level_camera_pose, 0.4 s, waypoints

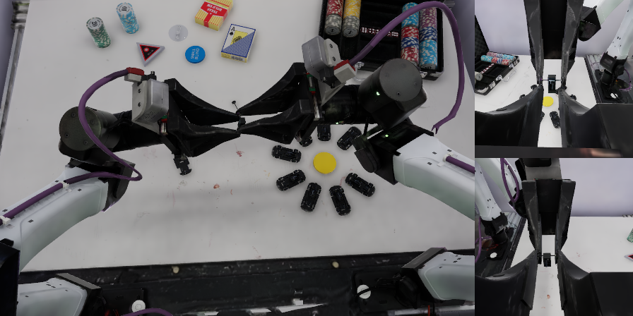R 13 513 271, -99 -13 -9, -9 0 100, 28. L -11 530 270, 98 -19 9, 9 0 -100, 19. Camera 803, 0 93 37, 100 0 0
R503628318401487491491500600028 L497633317598481509509500400019

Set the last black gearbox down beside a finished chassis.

R511644317403518486483484597001 L468639316592497540540498408018
